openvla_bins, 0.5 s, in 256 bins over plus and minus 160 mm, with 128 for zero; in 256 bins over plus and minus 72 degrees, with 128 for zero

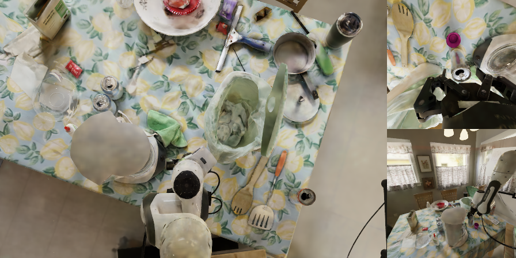R -15 108 1406, 0 -10 99, -100 -6 0, 88. Camera 1544, 1 -14 -99

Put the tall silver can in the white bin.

128 128 127 128 128 128 161
